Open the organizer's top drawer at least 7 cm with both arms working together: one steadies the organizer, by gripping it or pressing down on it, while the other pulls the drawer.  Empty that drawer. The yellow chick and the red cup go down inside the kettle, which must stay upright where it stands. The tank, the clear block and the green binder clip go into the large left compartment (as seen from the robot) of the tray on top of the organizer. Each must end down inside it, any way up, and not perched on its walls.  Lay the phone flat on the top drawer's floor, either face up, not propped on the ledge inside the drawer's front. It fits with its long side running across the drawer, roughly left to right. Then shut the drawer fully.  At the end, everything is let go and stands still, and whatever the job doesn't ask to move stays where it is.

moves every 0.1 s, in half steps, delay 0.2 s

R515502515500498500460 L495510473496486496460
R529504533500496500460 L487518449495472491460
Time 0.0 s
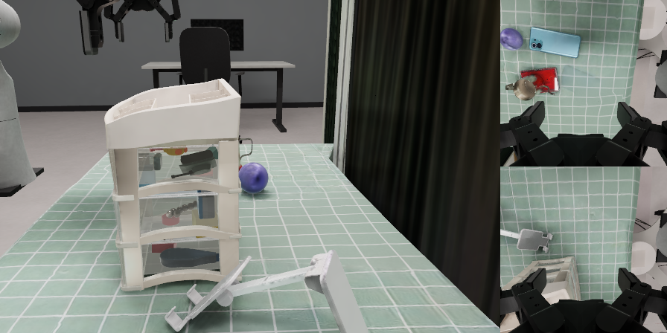C516 R449505352499600501400499495085e333418346 L441503479500600499401500490085e321419469

R556510564500494500460 L475534407491456485461
R573512579500492500460 L469542385488442481470
R582512586500492500466 L470546375486440479479
R580510584500492500475 L472546377486440481489
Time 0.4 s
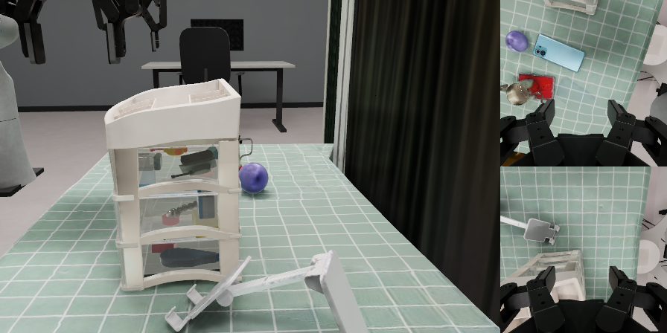C516 R459507363500600501400500490055e343415346 L437509462510599494409506458053e313425468

R573508575500492500483 L482544376486438481500
R565508573500494500492 L488546376488438481500
R546506549 L500546375488438479500
R529504531500498500500 L508546374486438481500
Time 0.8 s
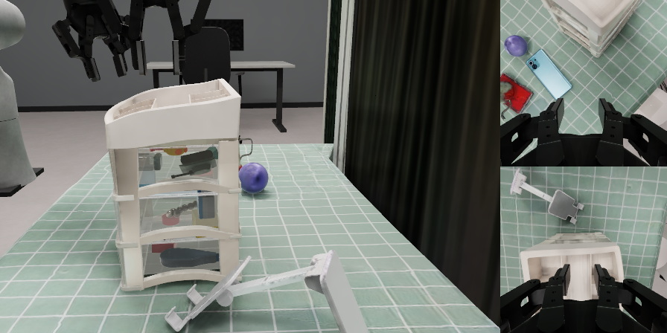C516 R474509380500600500401500484030e361411349 L432518437528596492440511421042e303432466

R511500509 L520546373486438481500
R504498502 L528546376488438483500e540498379
L531542384490440483500e525526364
L529542386490442483500
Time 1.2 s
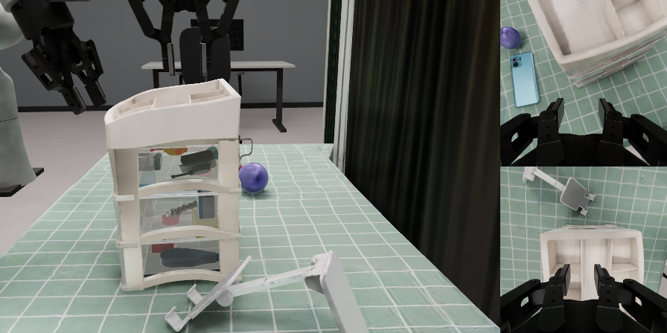C516 R478509384500600501401500484030e367411351 L435527411544590499483507402042e307433454

L518530413491460487500
L511518449495476491500
L505504486498490498500
L501502494
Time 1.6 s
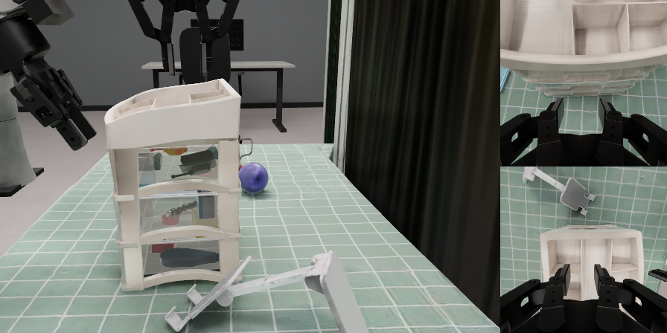C516 R478509384500600501401500484030e367411351 L439533393551586508516500401042e309439435

hold
hold
hold
R502522496 L512516499
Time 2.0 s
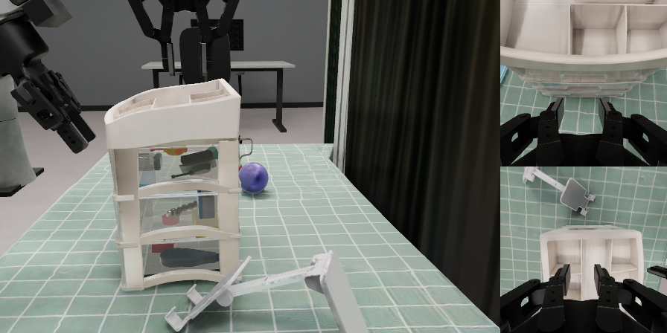C516 R478509384500600500401500484030e368411351 L439534393551586509516500401042e310440432

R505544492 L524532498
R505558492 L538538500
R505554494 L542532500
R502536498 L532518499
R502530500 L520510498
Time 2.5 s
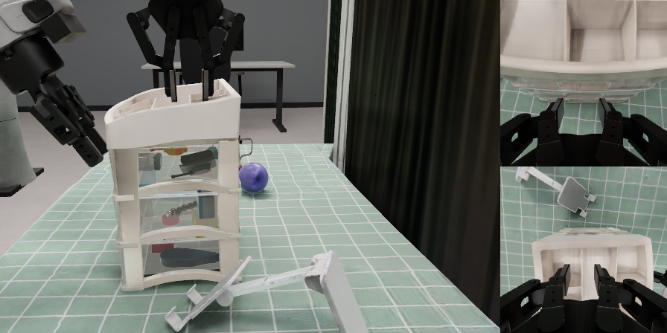C516 R478519382499600500401500484030e372411351 L446540394551586509516501401042e316439427

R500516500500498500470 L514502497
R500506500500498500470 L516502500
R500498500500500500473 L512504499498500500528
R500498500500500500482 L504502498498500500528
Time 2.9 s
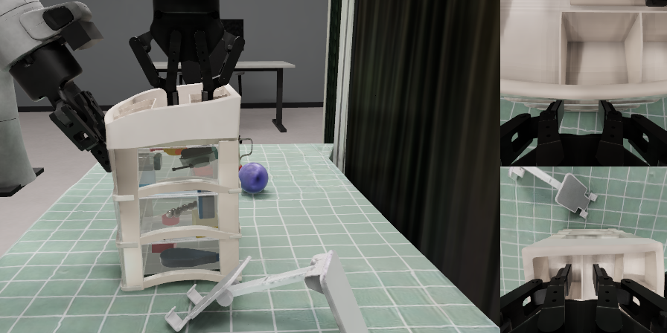C516 R478523382499600500401499483018e374411352 L450541394551586509516501401042e321438424

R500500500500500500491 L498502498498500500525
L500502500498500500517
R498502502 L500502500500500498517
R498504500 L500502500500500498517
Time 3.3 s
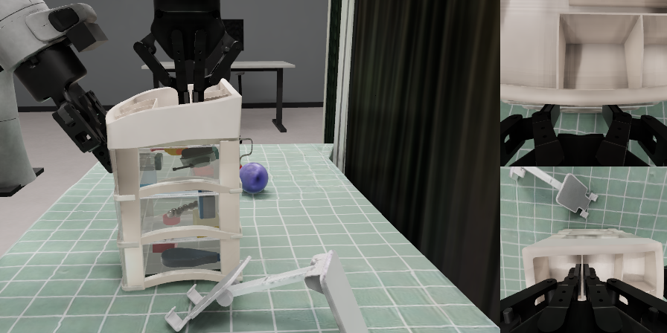C516 R478523382500600500401500483004e374411352 L450541394550586509516500401053e323438424

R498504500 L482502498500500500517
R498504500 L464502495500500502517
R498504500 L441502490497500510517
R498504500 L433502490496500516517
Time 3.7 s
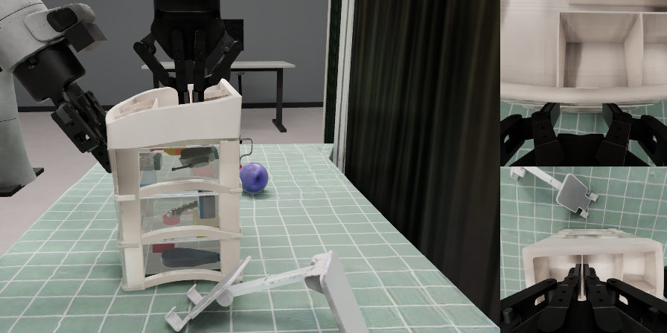C516 R478523382500600500401500483004e374411352 L448541393551586509516500401053e321437425

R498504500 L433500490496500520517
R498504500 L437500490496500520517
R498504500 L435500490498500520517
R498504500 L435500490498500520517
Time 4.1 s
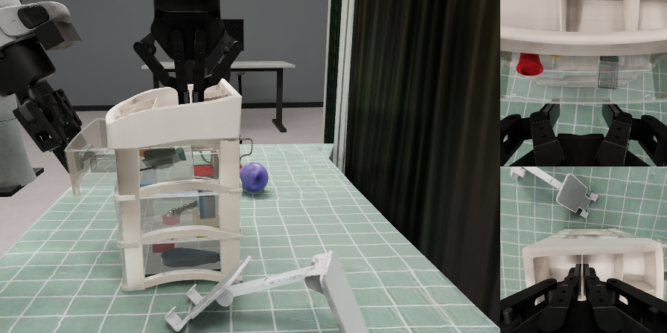C516 R478523382500600500401500483004e374411352 L435541391540591506516500401053e315435433

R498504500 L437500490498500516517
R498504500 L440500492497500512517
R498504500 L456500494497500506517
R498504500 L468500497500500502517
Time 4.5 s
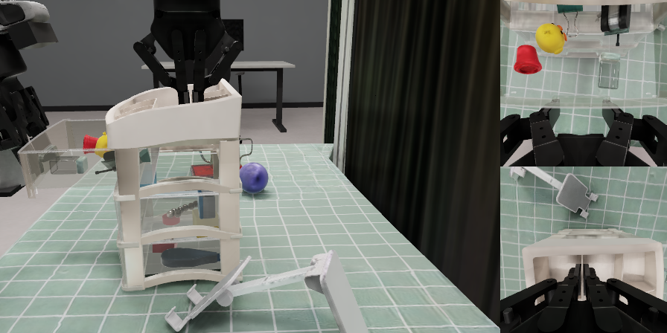C516 R478523382500600500401500483004e374411352 L423541389530595505516500401053e312434440

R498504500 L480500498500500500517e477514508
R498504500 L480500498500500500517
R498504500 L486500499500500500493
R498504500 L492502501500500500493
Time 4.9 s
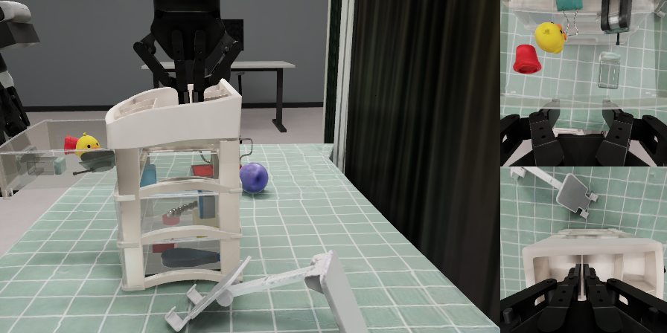C516 R478523382500600500401500483004e374411352 L418541388529596505516500401053e309434443

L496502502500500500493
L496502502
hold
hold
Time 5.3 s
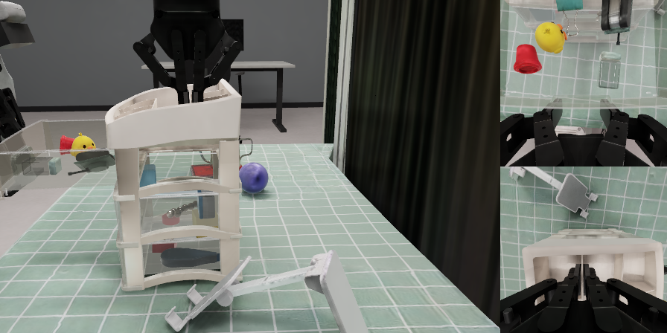C516 R478523382499600500401500483004e374411352 L417541389529596505516500401046e307435444

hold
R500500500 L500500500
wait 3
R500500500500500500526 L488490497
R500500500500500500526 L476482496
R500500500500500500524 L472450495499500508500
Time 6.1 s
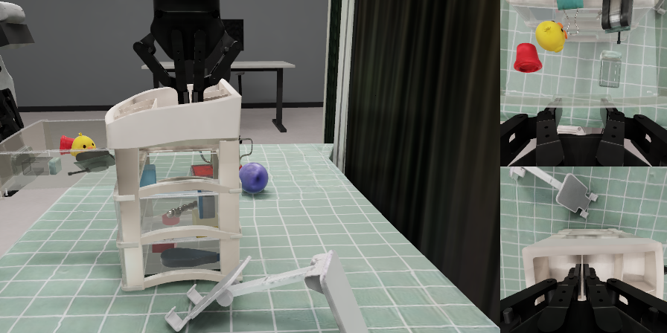C516 R478523382499600500401499483006e374411352 L417541388529596505516500401046e306435445

R506496501500502498516 L484426500499500514500
R504472500500502500508 L488404517498500518500
R502450500 L479404532500500518500
R499414488 L502436558522498520490
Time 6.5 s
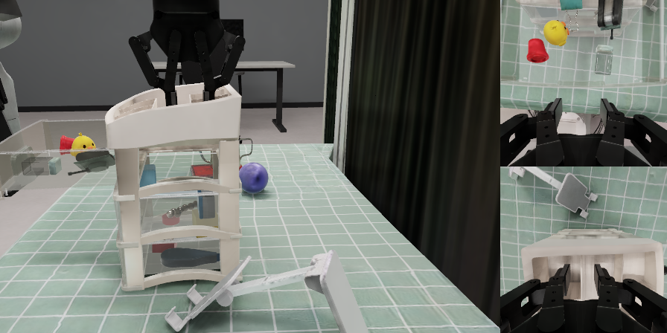C516 R478522382500600500401500483030e372411351 L413527388521598503516499401046e304435450

R500400476 L539468574542496522490
R507440430500500500540 L584506544546492524494
R512486395500498500540 L592522507540496524500
R514516373500500500540 L558526485527498515500
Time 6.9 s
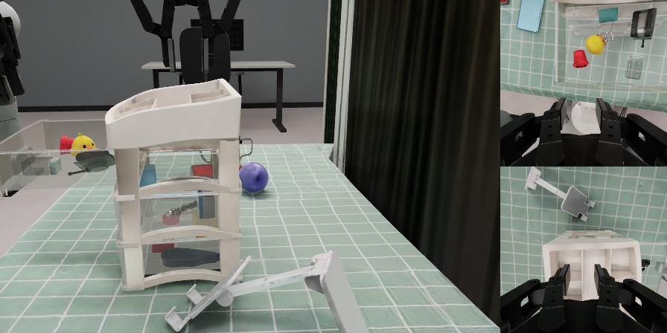C516 R479504376500600500401500483033e367411350 L419519402506597525518524405036e312432446

R515504381502500500540 L532518485514498505500
R515494387500498500535 L509506495
R513496383500500500527
R515502383500500500519 L504498500
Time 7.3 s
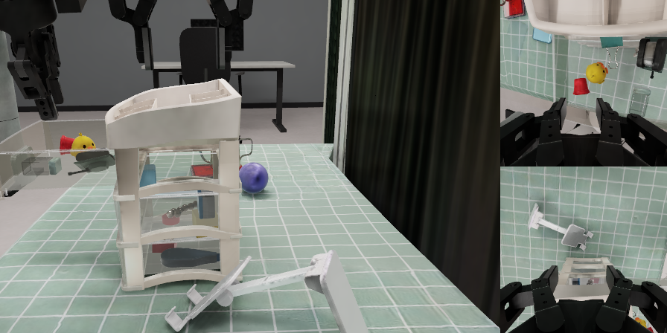C516 R482506350500600500401500483066e367411347 L427523399499593537517537409036e329426435

R517500385500498500511 L504498500
R516500391 L504498500
R514498399
R511498431
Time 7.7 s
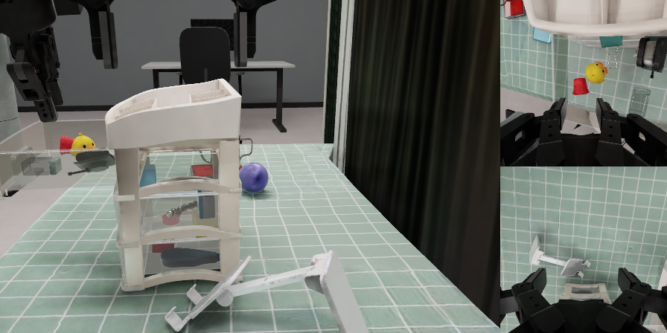C516 R485506325500600500401500483085e370411345 L427523399499593537517537409036e329426434

R508498459
R503500488
hold
hold
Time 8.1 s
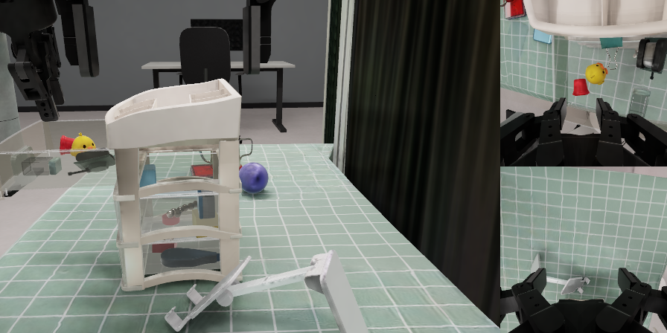C516 R486506314500600500402500483085e374411343 L427523399499593537517537409036e330426434

hold
L501520508502500504500
L504540516503500510500
L506550521503500510500
L508544517
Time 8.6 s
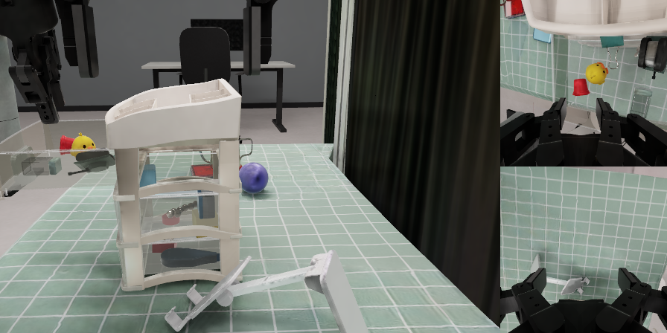C516 R486506314500600500402500483085e374411343 L427527401496592539515539409036e332426434

L499536514
L495536514
L499526510
L501516506
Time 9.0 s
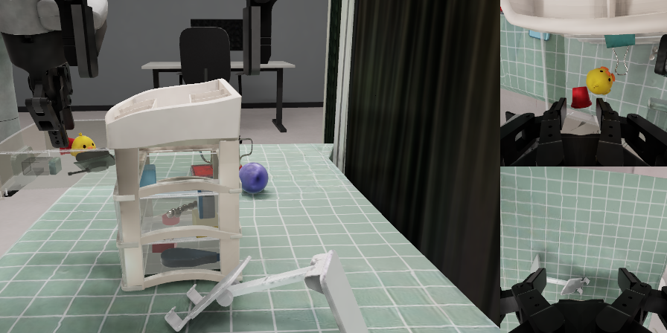C516 R486506314500600500402500483085e374411343 L427535404494592539514540409036e336425432

L500506500
hold
L500502500500498500464
L500502502500498500464
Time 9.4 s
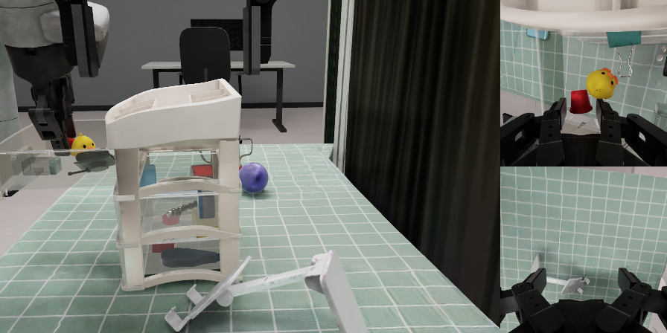C516 R486506314500600500402500483085e374411343 L427537405494592539514540409036e336425431

L500500502500500500467
L500500500500500500473
L500500500500500500473
L500500500500500500473
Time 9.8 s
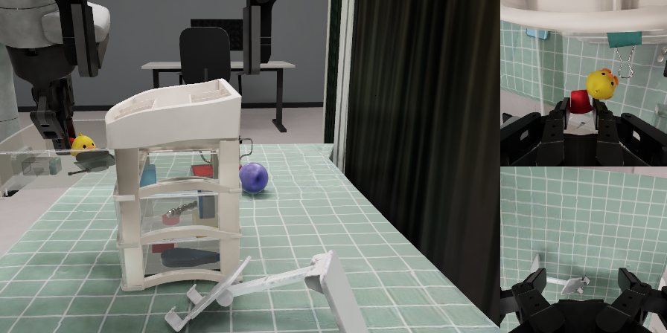C516 R486506314500600500402500483085e374411343 L428537405494592539515540409027e336425432

L492480495494500499490
L487458489490500499490
L486434497486500499490
L491428507486500497490
L518428548486500497490
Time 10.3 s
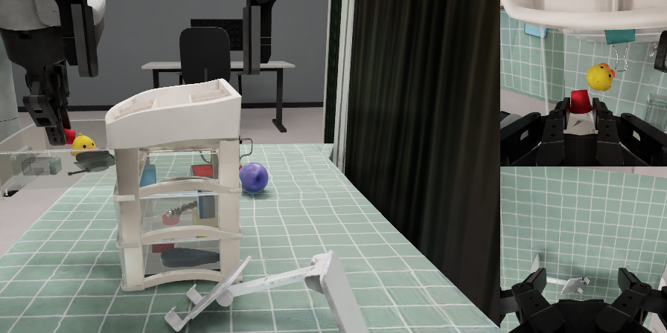C516 R486506314500600500402500483085e374411343 L426529403495594533515534407027e332425436

L539434580490500499490
L556464606490500501490
L562492608490500501490
L560520606492502499490
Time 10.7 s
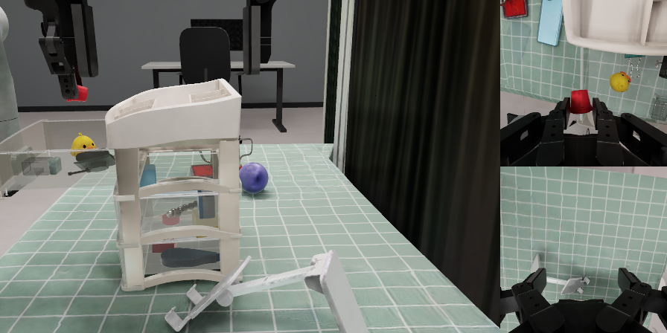C516 R486506314500600500402500483085e374411343 L433516417496597524516525404027e327424441

L560530604492502499490
L563532602490500499490
L564532605490500499490
L564532605490502497490
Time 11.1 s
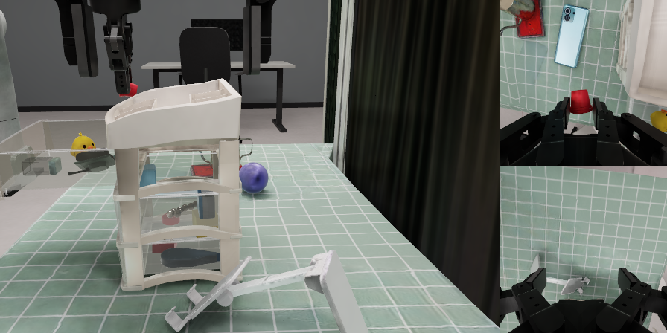C516 R486506314500600500402500483085e374411343 L446521439497598518516518403027e335420443

L563532602490502497490
L560532604492500499490
L562532604492500501490
L565530603490502499490
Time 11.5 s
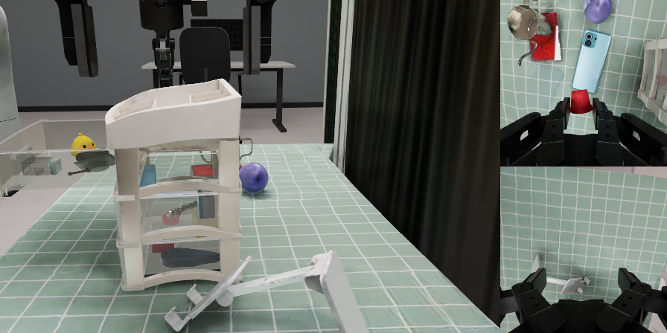C516 R486506314500600500402500483085e374411343 L458527461499599511517511402027e351415450

L565530603490502499490
L559530596492500499490
L558528588492500499490
L540520564494502499490
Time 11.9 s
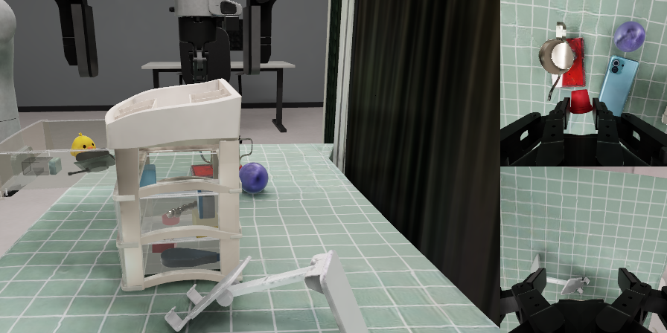C516 R486506314500600500402500483085e374411343 L471533483500600503517503401027e368412463

L524514540
L509504511
L504502500
L500504500
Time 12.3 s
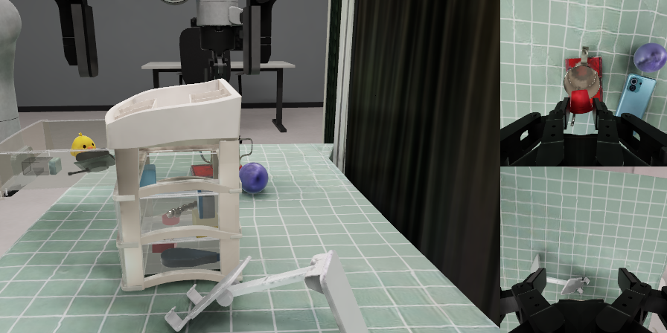C516 R486506314500600500402500483085e374411343 L477536493500600501516501401027e377413474

L500504500
L500504500
L500504500
hold
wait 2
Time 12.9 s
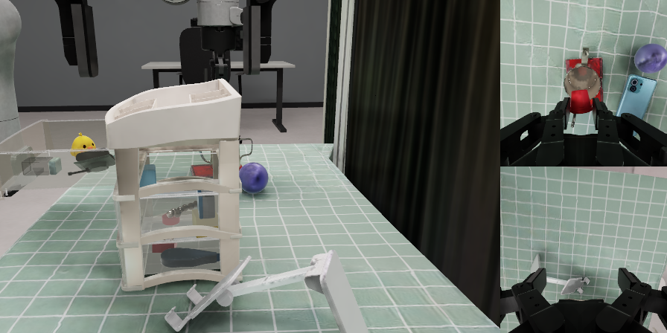C516 R486506314500600500402500483085e374411343 L477536493500600501516501401027e378413475

L506522501
L512544501
L514560499
L512556503
L506542505
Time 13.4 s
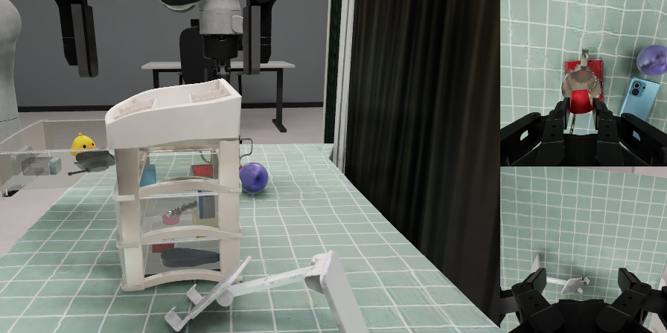C516 R486506314500600500402500483085e374411343 L479544492500600500516500401027e381415480

L504538502
L502526500
L500516502
L500504504500500500514
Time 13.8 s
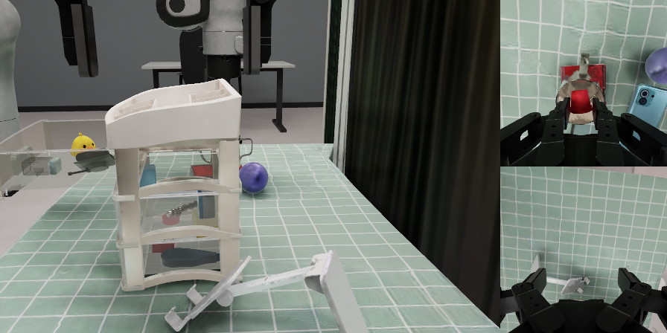C516 R486506314500600500402500483085e374411343 L480552492500600500516500401027e387417487

L500500502500500500506
L500500500500500500506
hold
hold
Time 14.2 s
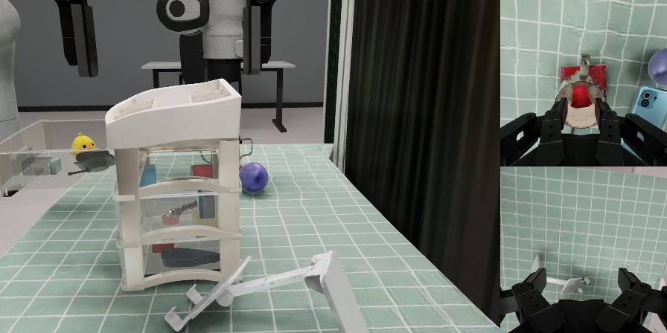C516 R486506314500600500402500483085e374411343 L480553493500600501516501401033e388418488

hold
hold
hold
hold
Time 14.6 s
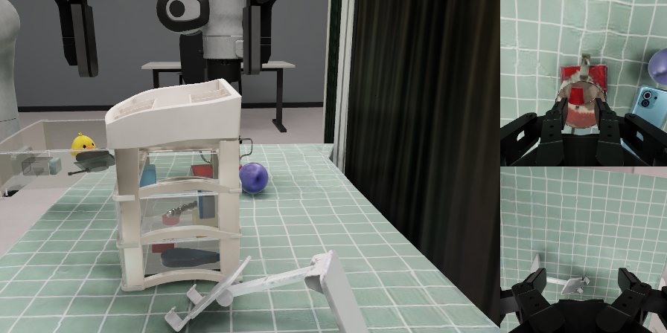C516 R486506314500600500402500483085e374411343 L480553493500600501516501401033e386417486

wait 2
L498472498
L496444496
L470424461500500498500
L445426424
L426444396500498496512
L428452397502498496512
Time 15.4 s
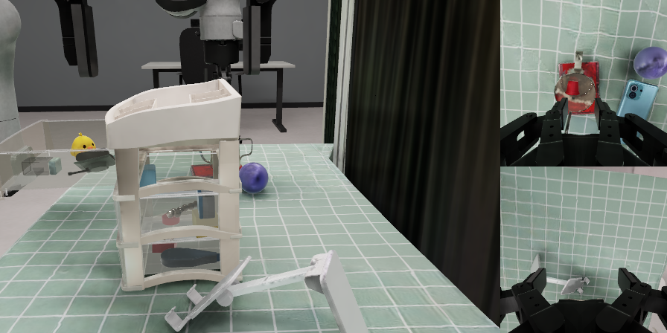C516 R486506314500600500402500483085e374411343 L476540485501600500516500401033e376414473

L429458399500498496509
L429460401
L429456403500498496500
L429456401
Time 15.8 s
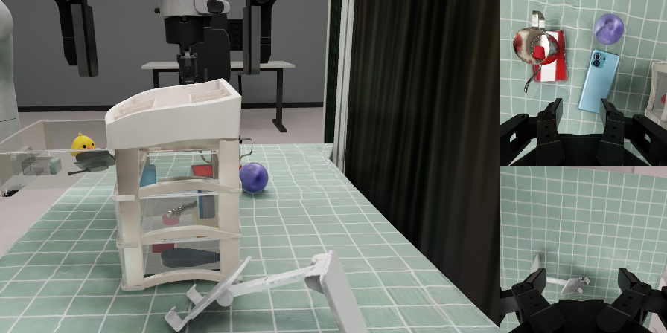C516 R486506314500600500402500483085e374411343 L461530463504600501517500401045e353415451

L427458401500498496500
L429460401500498496500
L431462403502498496500
L431464401502498496500e410544512
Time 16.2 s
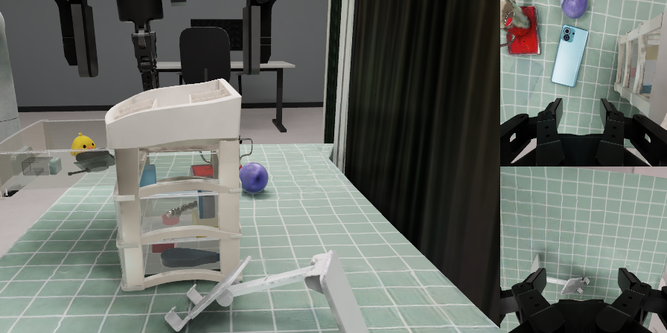C516 R486506314500600500402500483085e374411343 L447520441508600501518499402045e329423443

L444482392e441530512
L455498385500496496500
L476526389
L492538397502498496500
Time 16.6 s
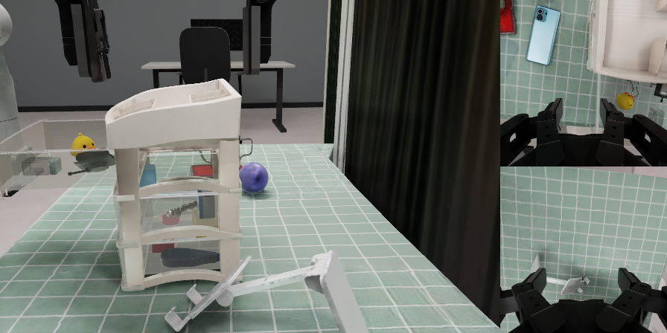C516 R486506314500600500402500483085e374411343 L435515417511599501519499402045e315429444

L503538430
L510528459
L507512489
L502508496
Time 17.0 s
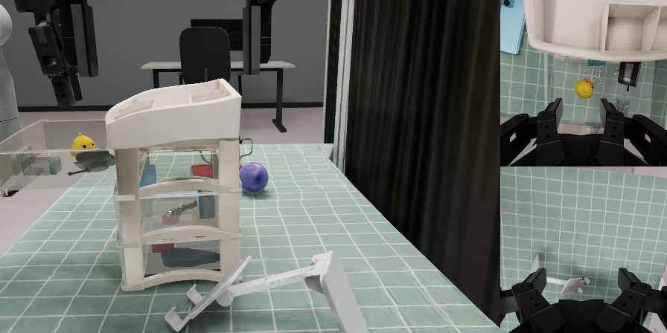C516 R486506314500600500402500483085e374411343 L434521401513599501519499402045e317429442

L500504502
L502504504
L502504504
L502504504
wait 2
